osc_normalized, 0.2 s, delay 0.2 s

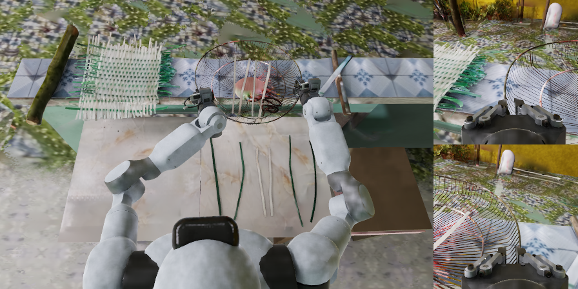R 785 -428 213, 86 -6 -51, 0 -99 11, 16. L 746 20 237, 85 15 -50, 17 -98 -1, 13. Camera 6 -10 1223, 43 -3 -90, -6 -100 1

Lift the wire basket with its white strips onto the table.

[-0.194, 0.137, 0.002, -0.011, -0.001, 0.023, 1.00, -0.234, 0.128, 0.004, 0.003, 0.000, 0.023, 1.00]
